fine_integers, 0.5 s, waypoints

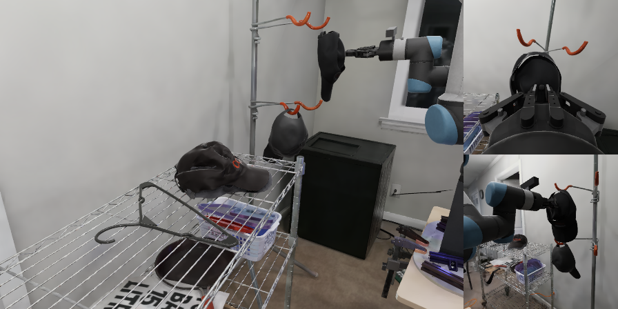R 519 -108 362, 99 13 -9, 14 -98 14, 19. Camera 38 1210 406, 60 -72 -34, -77 -64 0
51869,-10754,36237,22889,3159,21111,1894

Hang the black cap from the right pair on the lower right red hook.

52044,-24268,19561,22547,1406,22119,7
